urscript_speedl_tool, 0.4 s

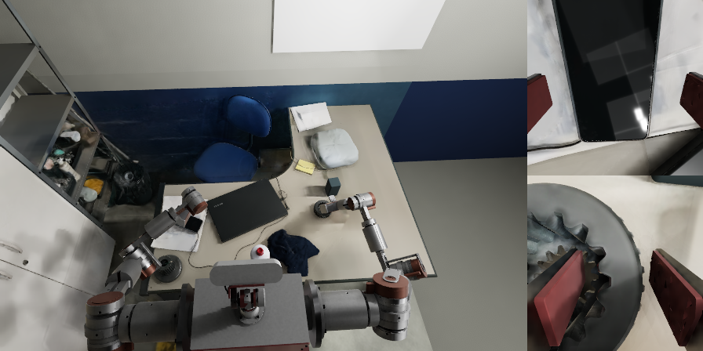R 364 1402 772, -13 89 44, 96 1 28, 40. L -382 1351 677, -24 97 9, 32 0 95, 84. Camera 1428, 1 82 57, 100 -1 0

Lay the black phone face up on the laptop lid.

speedl(in_tool([0.001, -0.002, -0.065, 0.00, 0.00, 0.00]), a=5) # right
rq_move(137) # right
speedl(in_tool([0.000, -0.006, 0.030, 0.01, -0.02, -0.02]), a=5) # left
rq_move(1) # left
